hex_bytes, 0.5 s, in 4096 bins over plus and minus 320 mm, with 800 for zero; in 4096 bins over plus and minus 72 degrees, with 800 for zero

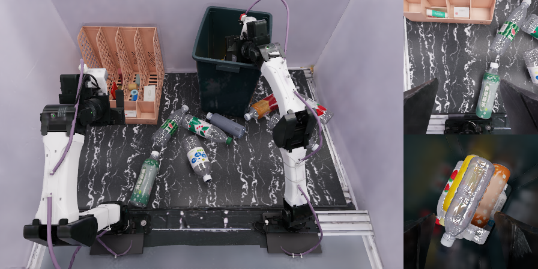R 135 687 763, -29 57 77, 95 12 28, 82. L -295 632 443, -1 71 70, 100 0 1, 88. Camera 947, 0 86 51, 100 0 0

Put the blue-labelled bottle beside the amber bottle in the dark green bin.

7FE803807803800805118800800800800800800000
